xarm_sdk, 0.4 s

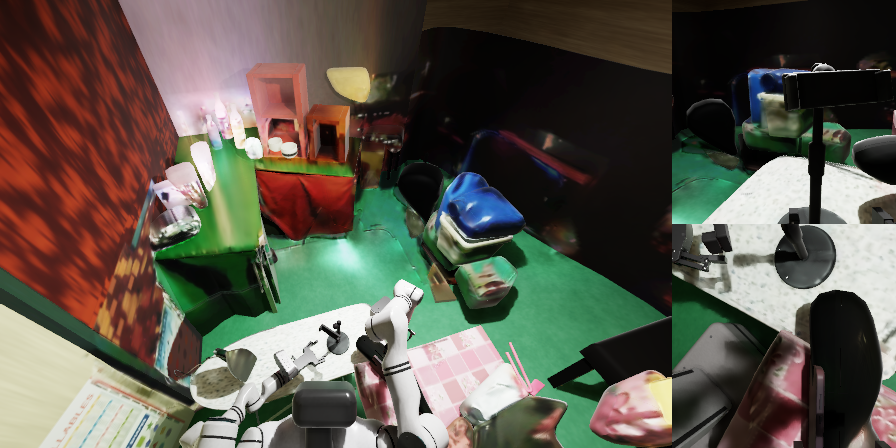R 317 -250 229, -21 11 -97, 68 -70 -23, 63. L 366 33 122, 63 -72 -27, -76 -65 -4, 64. Camera -83 -48 1335, 71 0 -71, -1 -100 -1
right.set_servo_cartesian([317.3, -249.8, 229.1, -166.8, 3.9, 45.3])
right.set_gripper_position(829)
left.set_servo_cartesian([366.5, 33.2, 121.5, -172.3, -73.9, -56.9])
left.set_gripper_position(850)

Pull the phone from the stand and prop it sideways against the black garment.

finish()
